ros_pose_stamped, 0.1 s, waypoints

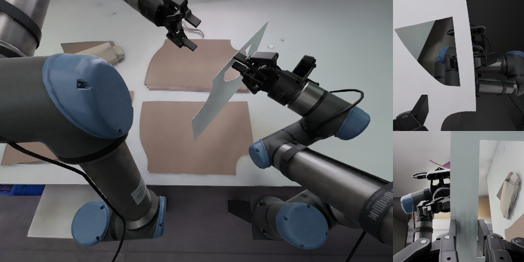R 416 -114 396, 62 79 0, 0 0 -100, 26. L 478 -3 419, -55 -80 -22, -22 -11 97, 88. Camera 72 -9 746, 37 2 -93, 1 -100 -1
right_pose: {position: {x: 0.4163, y: -0.1144, z: 0.3956}, orientation: {x: -0.667, y: 0.232, z: -0.231, w: 0.669}}
right_gripper: {position: 0.0262}
left_pose: {position: {x: 0.4776, y: -0.0029, z: 0.4186}, orientation: {x: 0.731, y: -0.276, z: -0.148, w: 0.606}}
left_gripper: {position: 0.0876}

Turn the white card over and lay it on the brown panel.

right_pose: {position: {x: 0.4154, y: -0.1148, z: 0.3958}, orientation: {x: -0.668, y: 0.236, z: -0.230, w: 0.667}}
right_gripper: {position: 0.0000}
left_pose: {position: {x: 0.4883, y: -0.0728, z: 0.3986}, orientation: {x: 0.678, y: -0.249, z: -0.215, w: 0.657}}
